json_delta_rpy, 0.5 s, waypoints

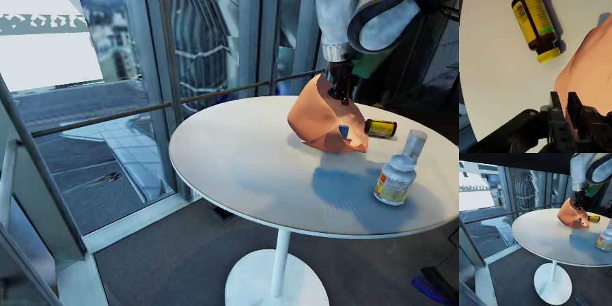R 659 -110 118, 4 -51 -86, -3 86 -51, 15. Camera 275 557 328, 74 -45 -50, -53 -85 -3

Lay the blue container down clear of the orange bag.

{"arm": {"position": {"x": 4.2, "y": 0.7, "z": -1.4}, "rotation": {"roll": -0.1, "pitch": 1.6, "yaw": -0.5}, "grip": 0.68}}
